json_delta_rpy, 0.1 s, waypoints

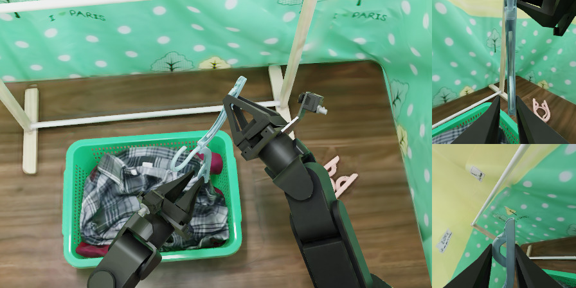R 475 -23 400, 85 53 7, 36 -48 -80, 27. L 403 53 265, 71 -71 3, -71 -70 8, 18. Camera 89 59 1156, 39 -5 -92, -14 -99 0

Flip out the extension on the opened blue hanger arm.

{"right": {"position": {"x": 0.4, "y": -1.3, "z": -0.2}, "rotation": {"roll": 0.6, "pitch": 0.2, "yaw": 0.0}, "grip": 0.00}, "left": {"position": {"x": 2.9, "y": -10.1, "z": 1.3}, "rotation": {"roll": -0.9, "pitch": 0.5, "yaw": -0.9}, "grip": 0.00}}
